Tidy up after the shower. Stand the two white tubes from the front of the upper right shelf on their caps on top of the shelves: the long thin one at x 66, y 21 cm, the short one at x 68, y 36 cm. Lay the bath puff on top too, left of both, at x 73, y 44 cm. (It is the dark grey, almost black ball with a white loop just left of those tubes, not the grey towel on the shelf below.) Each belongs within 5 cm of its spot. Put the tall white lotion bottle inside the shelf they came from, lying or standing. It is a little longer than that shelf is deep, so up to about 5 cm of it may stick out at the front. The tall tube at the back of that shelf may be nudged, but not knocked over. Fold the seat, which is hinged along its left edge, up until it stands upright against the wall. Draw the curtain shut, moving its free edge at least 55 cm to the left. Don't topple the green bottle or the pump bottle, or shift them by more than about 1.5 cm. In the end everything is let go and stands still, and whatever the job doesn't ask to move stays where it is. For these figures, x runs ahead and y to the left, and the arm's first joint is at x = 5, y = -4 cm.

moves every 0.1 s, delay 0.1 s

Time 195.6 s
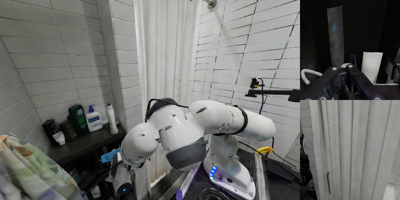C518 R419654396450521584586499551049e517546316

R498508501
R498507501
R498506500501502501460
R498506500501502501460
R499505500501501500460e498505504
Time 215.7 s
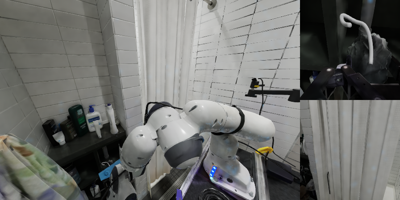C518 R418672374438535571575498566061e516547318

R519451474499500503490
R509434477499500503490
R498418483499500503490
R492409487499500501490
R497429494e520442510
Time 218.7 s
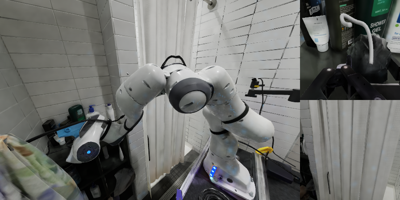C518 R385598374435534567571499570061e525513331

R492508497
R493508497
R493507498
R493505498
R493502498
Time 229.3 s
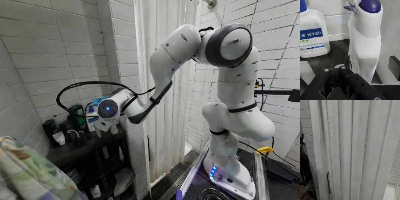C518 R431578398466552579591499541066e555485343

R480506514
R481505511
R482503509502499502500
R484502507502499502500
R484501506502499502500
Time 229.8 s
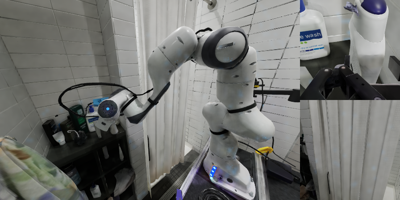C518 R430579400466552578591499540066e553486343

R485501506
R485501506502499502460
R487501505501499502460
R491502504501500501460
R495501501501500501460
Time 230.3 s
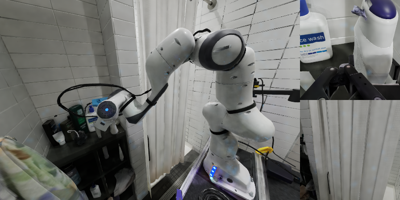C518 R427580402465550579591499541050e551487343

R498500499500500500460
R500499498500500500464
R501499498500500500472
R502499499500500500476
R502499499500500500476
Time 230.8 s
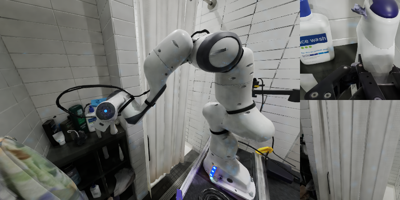C518 R425580402464550579591500541024e550488342

R502499499500500500476
R502499499
R502499500
R502499500
R502499500
R503499500
R503499500
R503499500
R503499500
R503499500
R503499500
R502499500
R502499500
R502499500
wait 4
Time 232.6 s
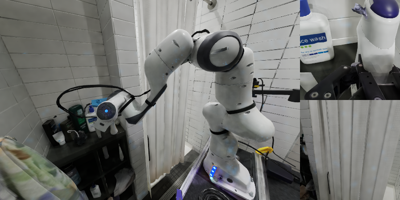C518 R426580402464550579591500541024e551488342

hold
R502491494
R504482488
R509480474500502500490
R513479463500503500490
R515482459499504500490
R517487456499505499490
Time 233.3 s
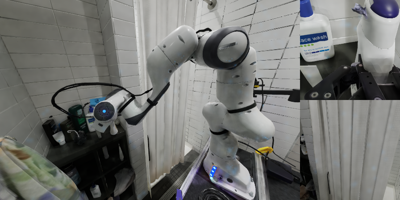C518 R428577395466549580592500539024e554486342

R519490456499505499490
R518492458499506500490
R517499457499505500490
R515506457499505501490
R513511460499504501490
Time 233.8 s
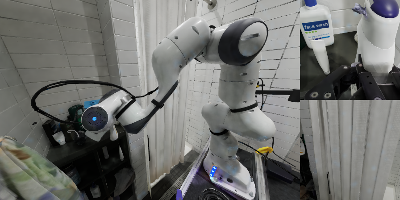C518 R435575379470549582594499535024e558484339

R506523471499502501490
R498534482499500501490
R492543492500499501490
R489537497
R484540498500497502490
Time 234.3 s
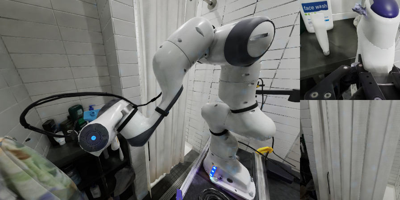C518 R439584369471550581594498534024e557485336

R481541499501496502490
R479545499500495503490
R481537501501496502490
R481540501501496502490
R480541501501496502490
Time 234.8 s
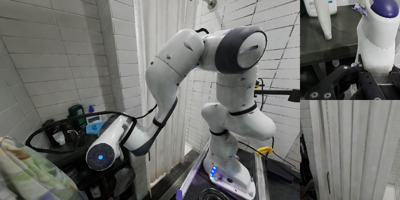C518 R438599368468550580592498538024e549490332

R477545501500495503490e468525490
R478537501500496502490e472523493
R477539501500496502490
R476541500500496502490
R474546499500495503490
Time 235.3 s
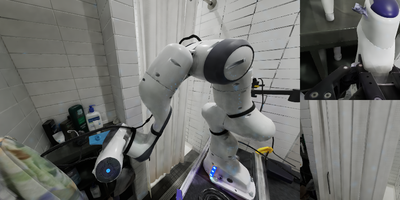C518 R436613368464550578590498543024e542496329

R477539499500496503490
R477542500501496502490
R477544500501495502490
R475549499500495502490
R478541500500496502490
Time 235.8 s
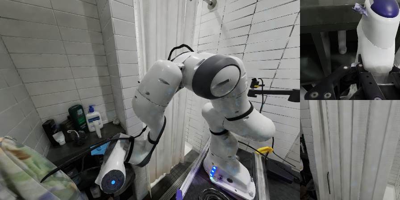C518 R433627367459550577588498548024e535504326

R479540502500497502490
R480536503500497502490
R481533503500498502490
R482530503
R484522503
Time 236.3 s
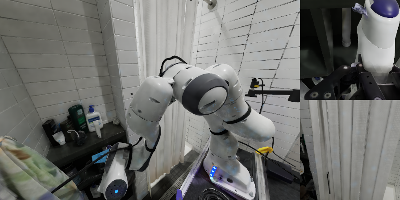C518 R430639367457550575586498550024e528512324

R485519503
R486517503
R486517503
R487517504
R488517504
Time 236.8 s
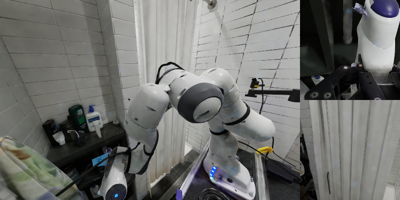C518 R429645367457549575586499551024e526517323

R488517504
R488517504
R489514503
R489511503
R489508503
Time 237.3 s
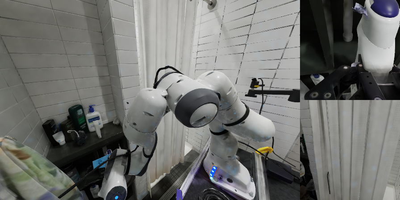C518 R429648367457549575586499550024e524520322

R490506503
R490506503
R492505503
R494505503
R496503502
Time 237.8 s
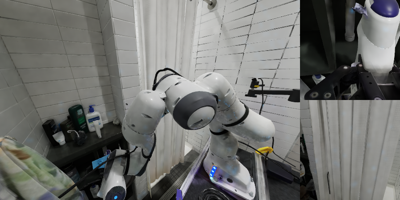C518 R427650368456549575586500551024e523521323

R498500501
hold
R501497500
R501497500
R502498499
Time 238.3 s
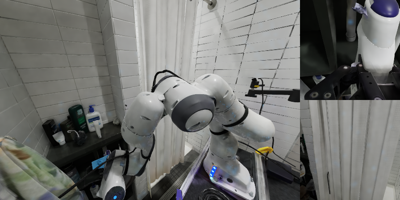C518 R425651368456549575586500551024e522523323

R502498499
R502498499
R502498499
R502498499
R503499500
R503499500
R503499501
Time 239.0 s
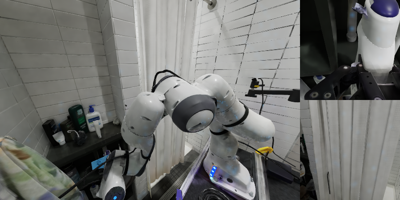C518 R425650368455549575586500551024e522523322

R503499501
R502499500
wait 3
R497498507
R493498514
R490500519
R487502521
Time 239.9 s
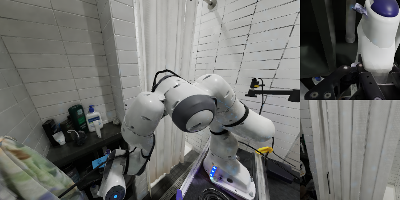C518 R425650370456549575586500551024e522522322

R486507518
R485512514
R486515510
R486518507
R486517508
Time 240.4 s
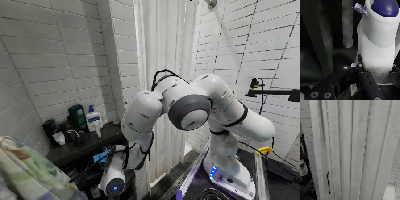C518 R424649375456549575587501550024e521523325

R485514509
R483512513
R481510516
R479510519
R478510521
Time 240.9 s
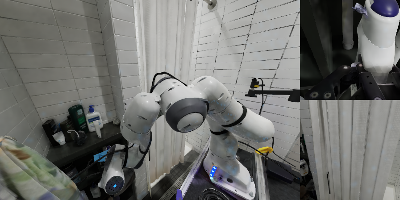C518 R422651378456549575587501550024e520525326

R477509523
R476509524501497499490
R479507519502497499490
R479506518502497499490
R480506516502497499490
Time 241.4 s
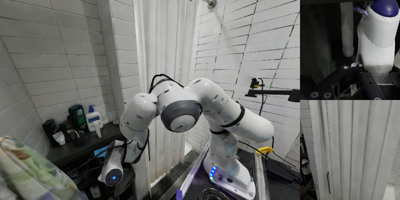C518 R418651385456549575587502550024e518527329

R480505515502497499490
R481505513502498499490
R482505513502498498490
R482505512502498498490
R482504513502498498490
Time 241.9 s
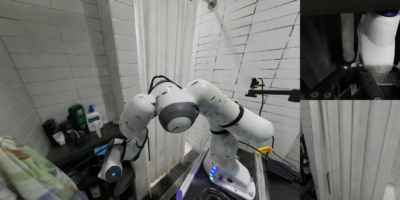C518 R416651389455548575587502550024e517529331

R482504513502498498490
R483504513502498499490
R485504511502498499490
R486504508502498499490
R487504506502498498490
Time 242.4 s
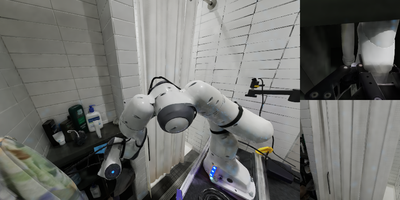C518 R414651391455548575587502550024e516530332

R487504505502498498490
R487504505502498498490
R488504505
R489504504
R493504503
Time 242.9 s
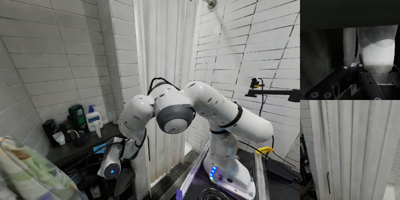C518 R412651392455547576586500551024e516531333

R496504500
R500504498
R503504497
R504503497
R504502498
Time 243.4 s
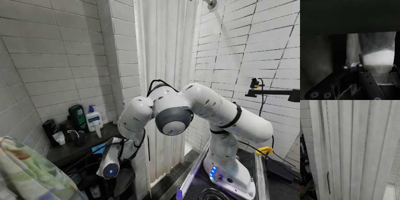C518 R410651393454547576585499552024e515533334

R504502498
R504502498
R504502498
R504502498
R504502498
R504502499
R503502499
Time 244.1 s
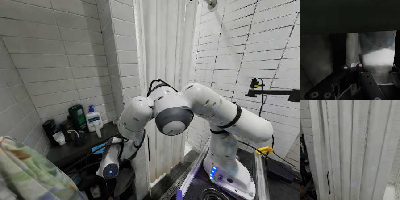C518 R410652393454547576586500552024e515533334

R503502499
R503502499499500500523
R503502499499500500523
R503502499499500500523
R502500501499500500515
R501498503499500500506
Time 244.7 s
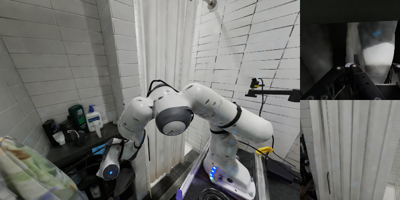C518 R411653392455547575586499552043e515533334

R500497503
R500497502
hold
hold
hold
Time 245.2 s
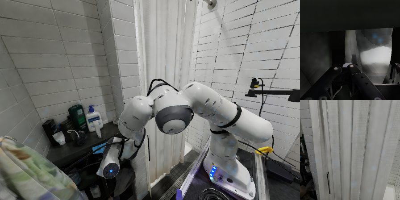C518 R411652393455548575586500551046e515532334

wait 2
R506500488
R514500475
R521499463
R525498455
R528495453502501502500
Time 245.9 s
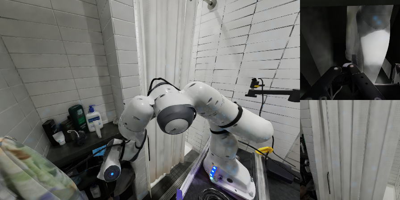C518 R414653387455550574585499553046e516531331

R530494455502502502500
R533494459503503503500
R535495462503503503500
R527495475503503503500
R531497494507503506511
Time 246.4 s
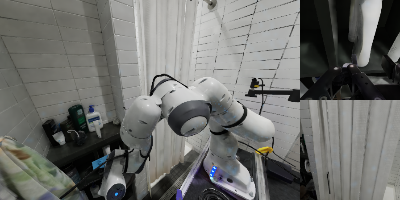C518 R424654370453549574584499554046e521526323

R534499510511503508511
R536501519514503510508
R525500516512501509500
R518500514511500509509
R511500513510499509509
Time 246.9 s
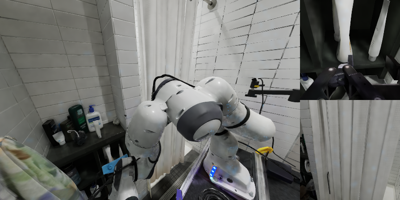C518 R437655371454539580586498551057e523525317

R509500513510499508510
R507500512510499508500
R504499510509498507500
R502499509508498507500
R501498508507498507500
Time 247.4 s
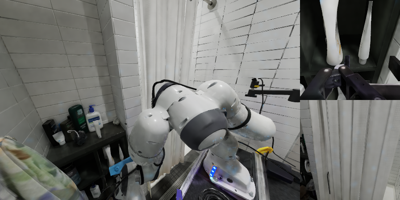C518 R443656375453531583586498550066e524528313

R500498507507498507500
R500498507507498507500
R499498506507498507500
R496497504506498506500
R494497502505498505500e499510495
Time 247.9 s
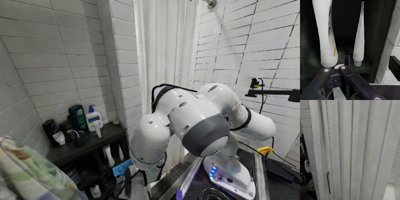C518 R446657377452526584587498550066e524531312

R492496502504498505500e499508496
R492496501503498505500
R492497501503498505500
R493498500502498504500
R495500499502499502500
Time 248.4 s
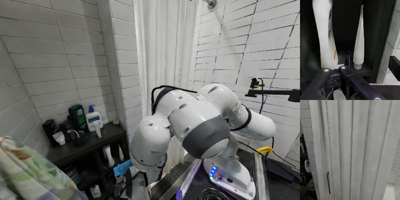C518 R445656378451523584586499551066e524531311

R496501499
R496501499
R498500500
hold
hold
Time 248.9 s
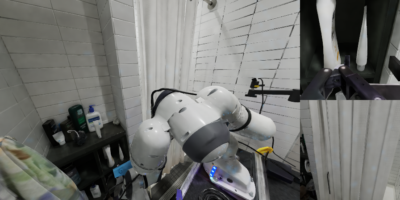C518 R444656378449520584585499552066e523533310

R501499501
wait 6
R494503513499500500484
R486506526499500500484
R483509530499500500487
R479514535499499499492
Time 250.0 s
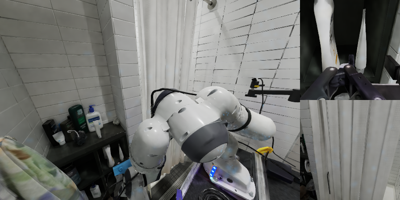C518 R443655381450519584586500551052e523534311

R477517535
R481516525
R481515522
R482514519
R483513516
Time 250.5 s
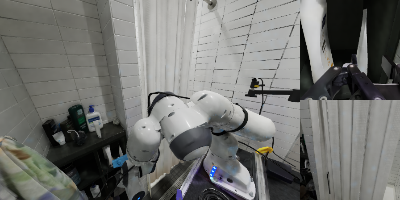C518 R437658392451519585587500550046e519538316

R485512516
R486512515
R488512513
R489511511
R491510508
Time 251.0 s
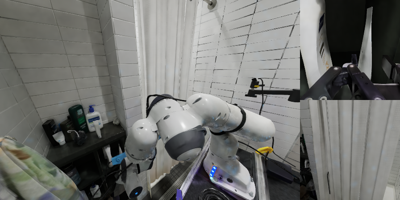C518 R434659397451519585586500550046e517541319

R491510507
R491509508
R490510509
R492509508
R493509506
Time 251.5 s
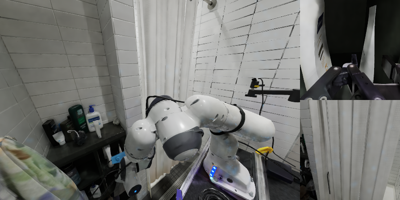C518 R432660400451519585586500550046e516543320

R494508504
R495508502
R495508502
R496508502498498498460
R497506502499499499460
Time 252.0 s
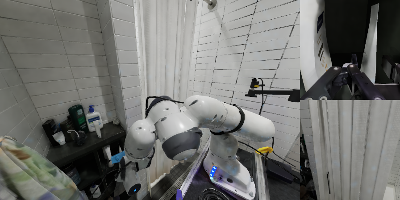C518 R431661400450520584586500551045e515544321

R498504502499500499460
R499503500499500500466
R499502498500500500475
R500502498500500500478
R501501498500500500478
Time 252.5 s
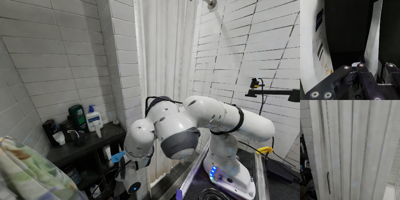C518 R430662401450521584586500552022e515544322

R501501498500500500478
R501501498
R501501498
R501501498
R501501498
R501501498
R501501499
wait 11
R505494494
R509487488
R516485475
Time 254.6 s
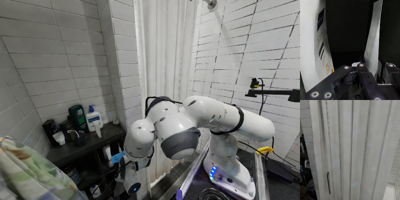C518 R430662401449520584586500552022e515544322

R523483464
R526482460
R529465461
R530447465501504501490
R523421481502506502490
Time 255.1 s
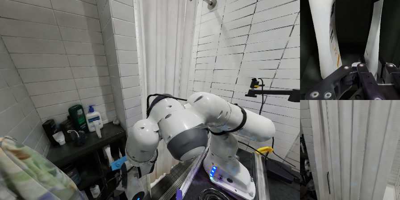C518 R435661388448523582584500554022e518538317

R517428493502506501490
R513418503502506501490
R513412511502507500490
R513428512503507500490
R514422509502507500490
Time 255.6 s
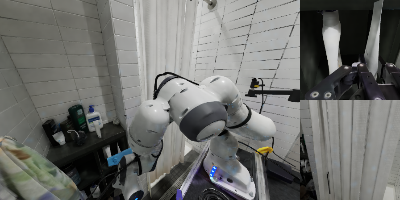C518 R437641383450523584586500551022e526522316

R515418507502507501490
R515408507502507501490
R515426506502506500490e537449518
R517424506501507500490e540449522
R518422507501507500490
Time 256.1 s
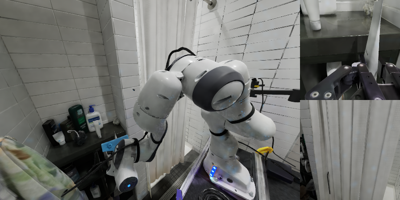C518 R436617383454521586588500547022e535506321

R518415507500508500490
R517409507500508499490
R519431506499507499490
R516440516499506499490
R513448526499507499490
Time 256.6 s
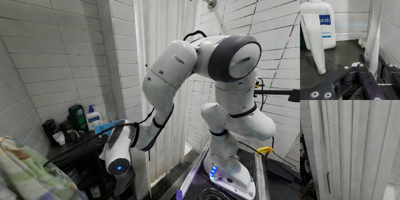C518 R435590384458520589590500543022e546493329

R507467537500506499490
R501485544500505499490
R498498540499504499490
R493506537
R490508532
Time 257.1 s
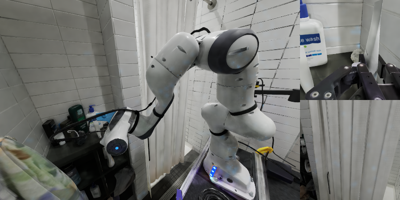C518 R435582395462521590592500539022e550489335

R489508527
R489507524
R490505520
R492505515
R494504512
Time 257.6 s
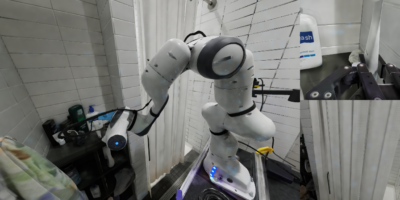C518 R433586403463522590592498538022e545492335

R495505509
R496503508501501503490
R497503507501501503490
R497504507501501503490
R498502507501501503490
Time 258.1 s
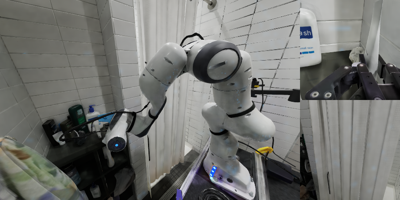C518 R432590404463522590592497538022e543494335

R498500507500501503490
R499500507500501503490
R499500506500501503490
R499500506500501503490
R499500506500501503490
R500500505
